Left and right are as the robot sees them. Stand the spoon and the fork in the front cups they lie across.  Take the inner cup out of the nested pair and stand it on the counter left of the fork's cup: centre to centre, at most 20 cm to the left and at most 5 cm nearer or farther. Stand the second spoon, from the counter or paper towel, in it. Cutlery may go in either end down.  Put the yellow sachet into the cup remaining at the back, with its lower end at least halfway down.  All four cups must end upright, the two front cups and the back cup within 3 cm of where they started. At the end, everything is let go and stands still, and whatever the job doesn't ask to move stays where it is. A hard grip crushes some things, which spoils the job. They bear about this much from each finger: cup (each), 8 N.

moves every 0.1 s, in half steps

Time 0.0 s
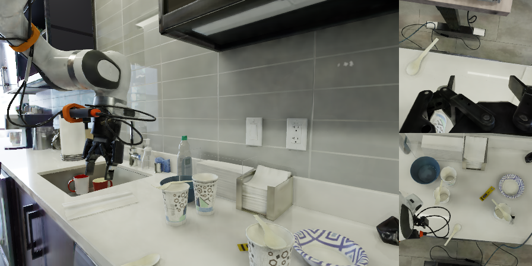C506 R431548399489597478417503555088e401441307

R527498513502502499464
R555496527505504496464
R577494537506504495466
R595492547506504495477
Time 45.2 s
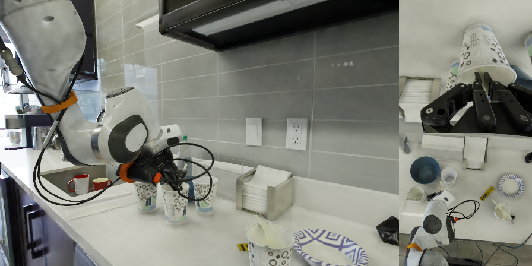C506 R484562422532582547417500556016e415444319

R493502500503502500512
R493502500
R493502500
R494502499
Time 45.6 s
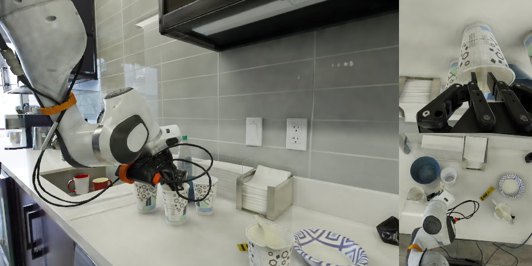C506 R483562422533582547418500557024e416444319

R496502498
hold
hold
hold
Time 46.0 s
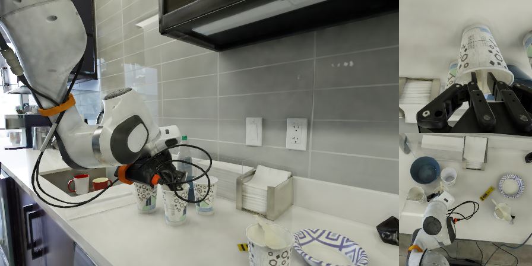C506 R483563422532582548418499557024e415444319

hold
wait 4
R507472492490500503500
R500460490486500508500
R494422482474496515500
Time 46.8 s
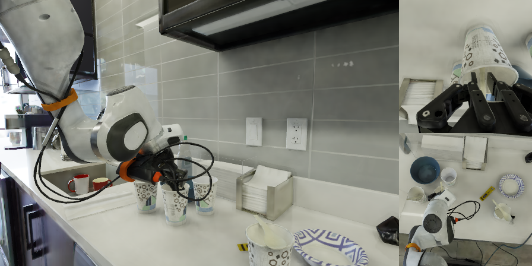C506 R484562420532583545419500558024e415443318

R503418470464488519500
R521422452459482518500
R543446438457478519500
R555472434457476519500
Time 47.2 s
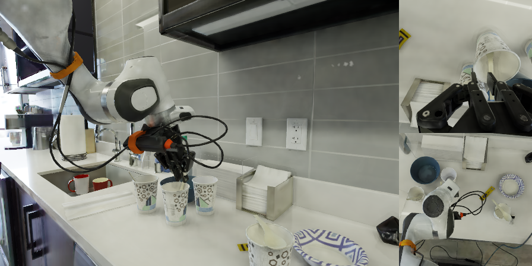C506 R488551412523594527415506553024e409442311

R541492457469480515500
R543498463469478515500
R547504460465476516500
R540504470471480514500
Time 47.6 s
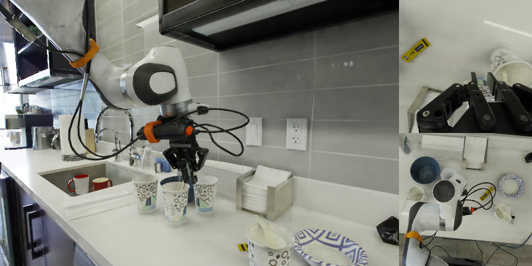C506 R495550404516598513411508545024e412442312

R554500465468478514500
R561500457464476515500
R549500469470480513500
R557498465468478514500
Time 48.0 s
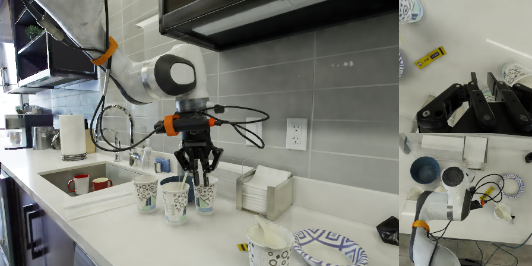C506 R501550397511599500408510538024e416443316

R559498459463476517500
R546496468471480514500
R555496467468478514500
R559496459465476516500
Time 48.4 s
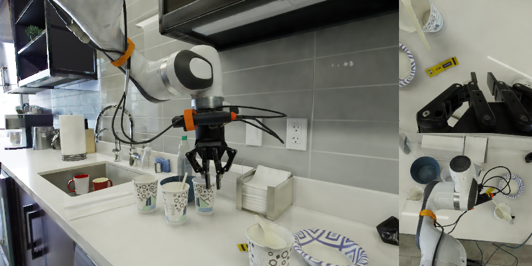C506 R509550390507599486405511529024e422445321

R547496470471480514500
R554496465468478517500
R559494459463476517500
R547494470471480514500
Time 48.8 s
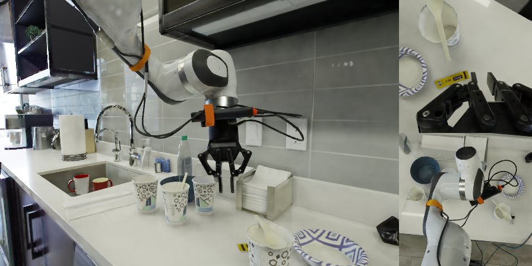C506 R516549382504595470402510518024e428448326

R550494470471480514500
R546494471472480516500
R546492471470482517500
R532494483478486514500
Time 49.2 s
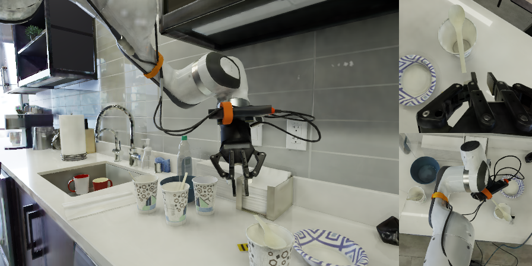C506 R523549376503590458401508510024e434452331

R529494489482488513500
R524494489484488512500
R522492489484488512500
R520492490486488511500
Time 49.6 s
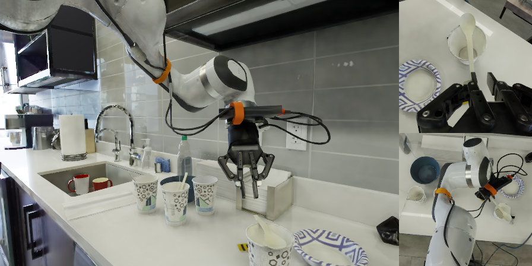C506 R528549372502586450400506505024e437455334

R517492492486490511500
R514492495488490511500
R512492496488490511500
R512494496488490511500
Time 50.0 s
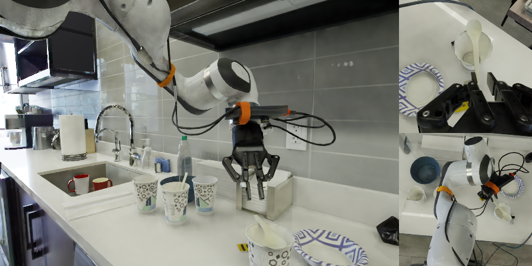C506 R531549370502584445400504502024e439457336

R509494498490492510500
R505494504494494509500
R502494506496496508500
R499492506496496508500
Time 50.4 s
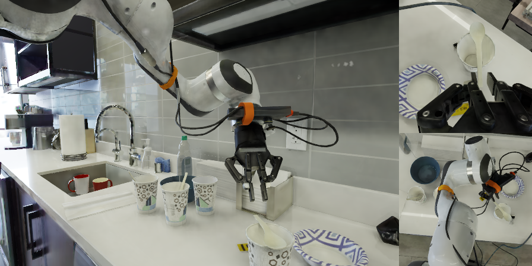C506 R532549369502583444400504501024e440458337

R498492507496496508500
R498492507496496508500
R498496507498496507500
R496498508
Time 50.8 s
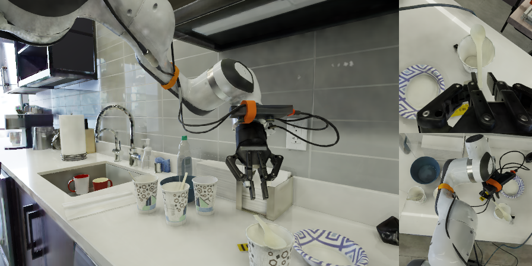C506 R532548369501582442400501499024e441459338

R496500508
R495502506
R495502504
R496502501
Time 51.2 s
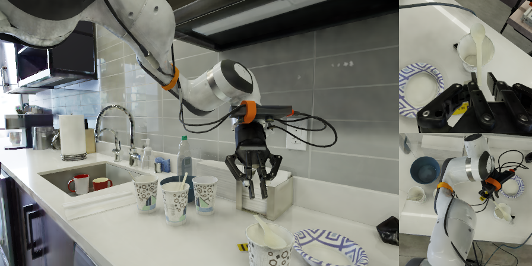C506 R532548370501581442400500498024e441459339

hold
hold
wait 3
R498518494
R496534491
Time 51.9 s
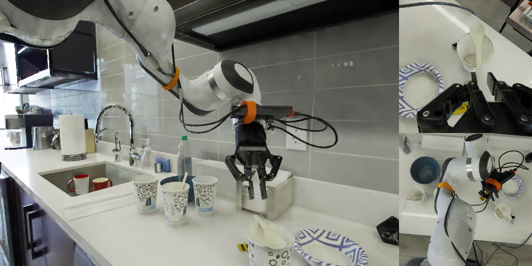C506 R532548370500582442400500499024e441459339

R496546488
R497542490
R500542490
R503536490
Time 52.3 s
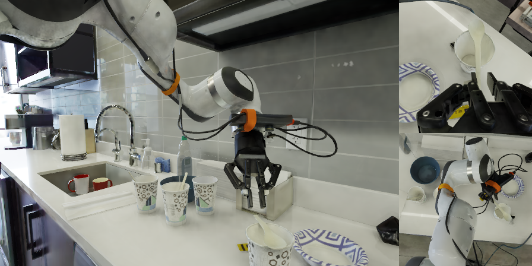C506 R531553368499581441400498498024e442460339

R503534490
R503532490
R503532490504502495500
R504532492504502495500
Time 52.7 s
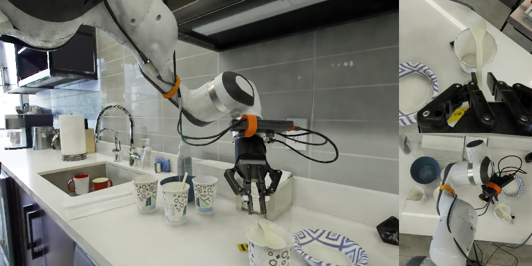C506 R531556367499581441400498498024e442460339

R504532492504502495500
R502528493504502495500
R502522496504502495500
R502516496504502495500
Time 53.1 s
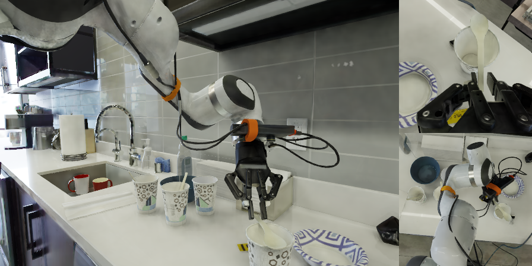C506 R531558367499581442400497497024e442460339

R502514499502502493500
R502512499502502493500
R502512499501502494500
R500508497
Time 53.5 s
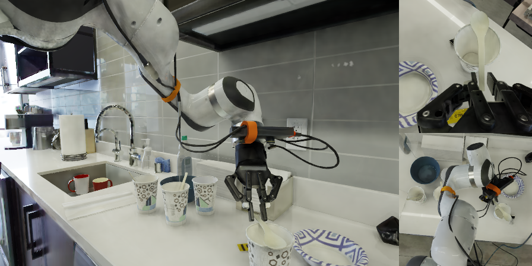C506 R531560367500582442400499498024e442460339

R499504496
hold
R500498497
R502494499
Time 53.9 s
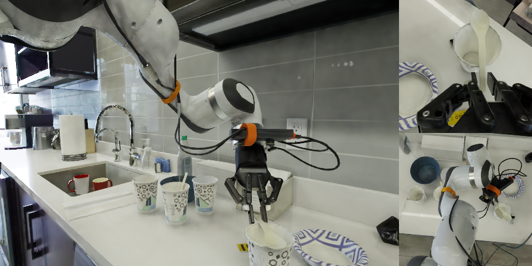C506 R531561366500582442400500499024e442460339

R500494500
R500494500
R497496500
hold
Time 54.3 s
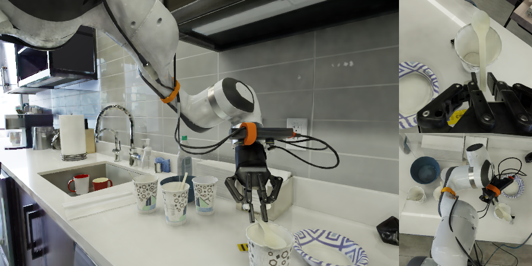C506 R531560367501582442400500498024e442460339

hold
hold
hold
hold
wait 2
